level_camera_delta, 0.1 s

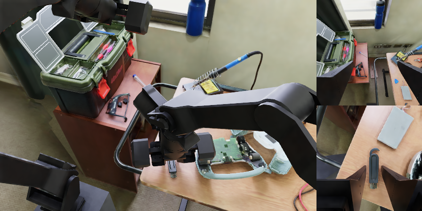R 32 539 308, 0 98 22, 99 -2 11, 29. L -88 271 518, 27 65 71, 93 1 -36, 86. Camera 554, 0 74 68, 100 0 0

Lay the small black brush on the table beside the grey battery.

R500482500500500500514 L500500500500500500500
